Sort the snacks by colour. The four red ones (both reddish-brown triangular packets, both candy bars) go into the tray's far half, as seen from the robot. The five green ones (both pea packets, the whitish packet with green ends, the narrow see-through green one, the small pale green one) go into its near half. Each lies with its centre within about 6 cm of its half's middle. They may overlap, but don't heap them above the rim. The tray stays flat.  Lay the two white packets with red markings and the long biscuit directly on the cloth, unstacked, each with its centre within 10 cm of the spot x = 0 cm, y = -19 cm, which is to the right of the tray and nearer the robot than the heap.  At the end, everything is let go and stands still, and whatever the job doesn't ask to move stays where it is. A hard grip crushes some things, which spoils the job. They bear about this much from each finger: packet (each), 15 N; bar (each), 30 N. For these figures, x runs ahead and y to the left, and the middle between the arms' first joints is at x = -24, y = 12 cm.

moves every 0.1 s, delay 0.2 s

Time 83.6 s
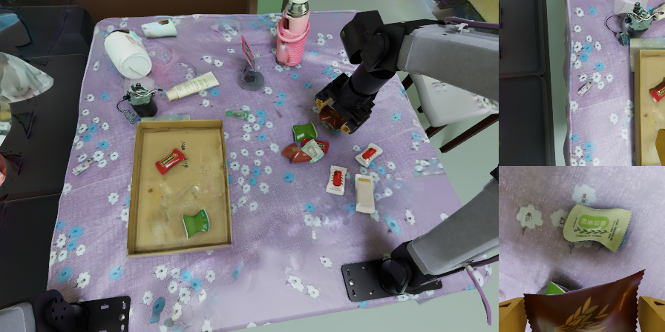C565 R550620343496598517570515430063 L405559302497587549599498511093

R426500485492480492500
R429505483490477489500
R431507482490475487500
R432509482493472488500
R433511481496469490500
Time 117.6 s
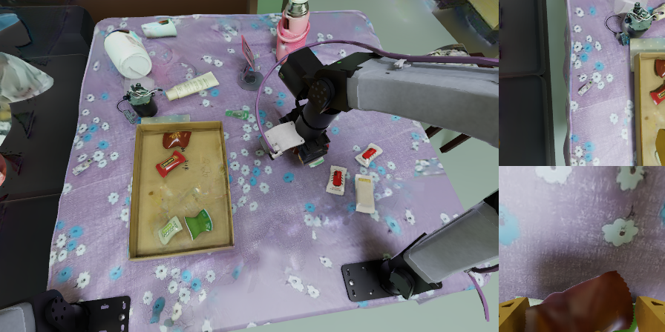C565 R531625325492599514455484588061 L405559302497587549599498511093

R499497500
R501501497
R502501496
R501501497
R501501497
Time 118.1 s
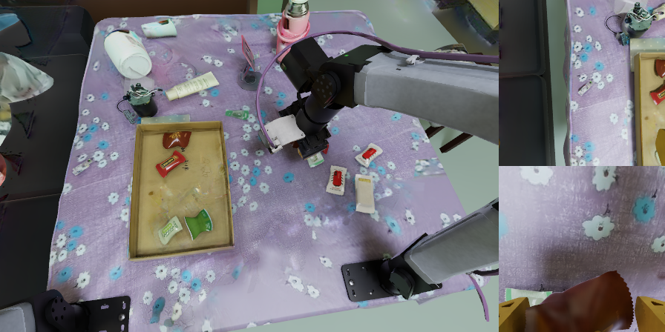C565 R530623327490598517455481587061 L405559302497587549599498511093

hold
hold
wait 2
R492498499499503501500
R485495497499505501500
R463489493497516501500
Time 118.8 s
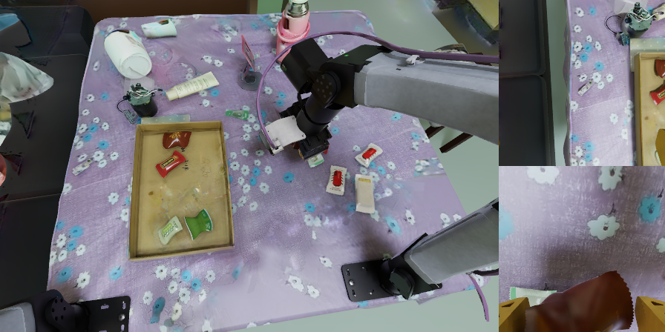C565 R530623326491598516455482588061 L405559302497587549599498511093

R445486488494526502500
R430488484490540501500
R429496480486552500500
R431503477483561498500
R433507475483567497500
